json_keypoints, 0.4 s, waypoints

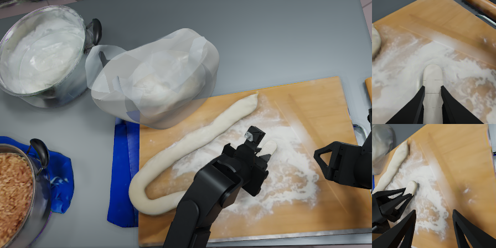R 559 -42 94, 35 58 -74, 13 -81 -57, 50. L 559 87 38, 62 -39 -68, -48 -87 6, 19. Camera 358 17 747, 31 33 -89, 23 -94 -27
{"right": {"points": [517.0, -111.0, 182.6, 554.1, -13.4, 113.9, 563.3, -70.4, 73.8]}, "left": {"points": [484.9, 133.7, 119.5, 550.0, 70.0, 38.9, 568.9, 104.2, 36.6]}}

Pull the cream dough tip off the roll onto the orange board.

{"right": {"points": [530.7, -57.4, 150.9, 560.9, 59.0, 116.4, 558.1, 20.7, 57.0]}, "left": {"points": [490.5, 164.3, 124.2, 548.5, 75.1, 65.7, 566.7, 104.5, 51.0]}}
